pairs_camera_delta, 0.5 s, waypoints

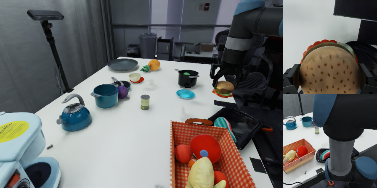R 346 -34 622, 0 86 51, 98 9 -16, 63. Camera 425, 0 -86 -50

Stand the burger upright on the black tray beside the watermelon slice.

position x=+54 y=+108 z=-39 rotation rx=-0.4 ry=+0.0 rz=-0.3 grip=-40
